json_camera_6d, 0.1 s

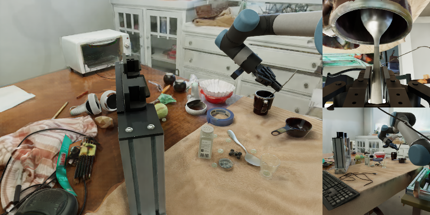R 451 -84 854, 69 71 -17, 60 -41 69, 11. Camera 498, -2 -86 -51
{"arm": {"position": [0.451, -0.084, 0.854], "rotation": [-0.414, 0.576, 0.705, 0.597, -0.413, 0.687], "gripper": 0.011}}

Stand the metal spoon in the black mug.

{"arm": {"position": [0.452, -0.080, 0.855], "rotation": [-0.412, 0.583, 0.700, 0.595, -0.410, 0.691], "gripper": 0.000}}
